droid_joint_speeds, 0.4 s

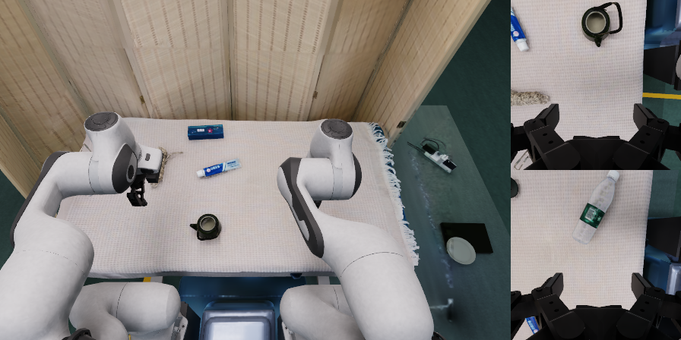R joints 1 -41 2 -154 2 116 46, 340 -229 317, 5 1 -100, -100 -1 -5, 79. L joints 1 -42 3 -153 2 113 48, 334 275 326, 3 -1 -100, -100 1 -3, 85. Camera -123 -46 1156, 54 -1 -84, 1 -100 2

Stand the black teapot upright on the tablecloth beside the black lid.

[0.15, 0.15, 0.23, -0.09, 0.13, 0.29, 0.25, 0.07, 0.09, 0.04, 0.15, 0.03, 0.10, 0.01, 0.17, 0.00]
